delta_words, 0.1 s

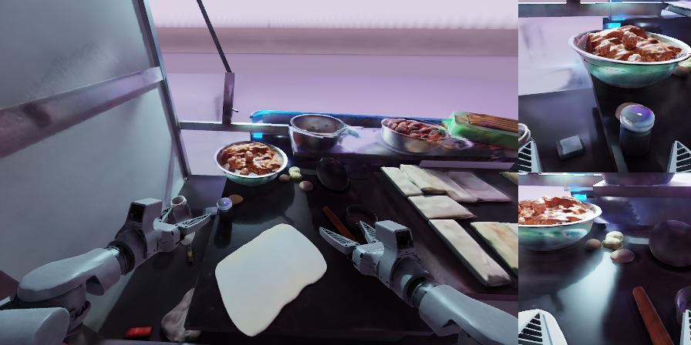R 253 470 368, -16 42 89, 98 0 18, 119. L -217 454 409, 21 45 87, 97 0 -24, 119. Base. Head 0 36. Camera 596, 0 58 81, 100 -1 0

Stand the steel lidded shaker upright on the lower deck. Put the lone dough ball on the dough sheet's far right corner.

R right 0 L close 1 B510498499
